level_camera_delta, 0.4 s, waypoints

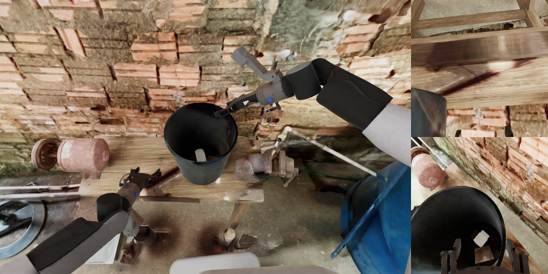R 62 541 461, -67 70 23, 57 29 77, 70. L -214 744 331, 10 65 76, -99 1 13, 70. Camera 837, 0 84 54, 100 0 0

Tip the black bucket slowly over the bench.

R503506524505508478500 L500500500500500500500
